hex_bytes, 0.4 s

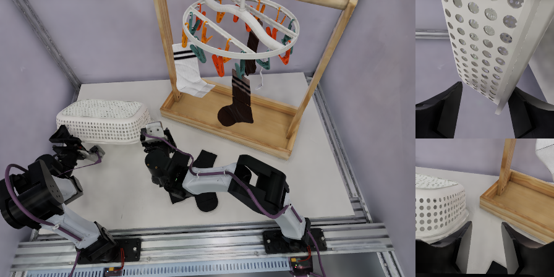R -174 699 459, -17 -2 99, 98 -8 17, 40. L -518 747 486, 5 5 100, 5 100 -5, 58. Camera 888, -2 85 52, 100 2 0

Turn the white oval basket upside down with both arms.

8008008008008008008997F598C72D73B7FF7ED545
